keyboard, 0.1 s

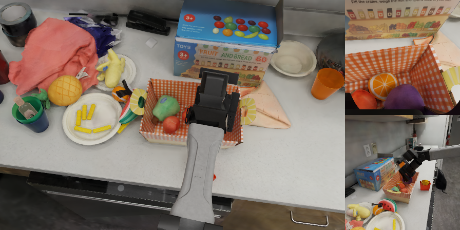R 120 711 399, 28 74 61, 95 -10 -31, 55. Camera 769, 0 86 51, 100 0 0

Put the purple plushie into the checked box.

> r1 x14
